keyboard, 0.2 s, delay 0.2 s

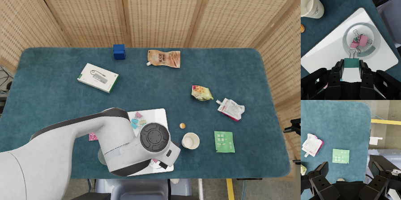R 463 567 66, 0 100 0, 5 0 -100, 85. L 23 743 82, 1 100 4, -54 4 -84, 30. Camera 869, 2 93 36, 100 -2 0

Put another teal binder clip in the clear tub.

L> a1 f10 w2 x30
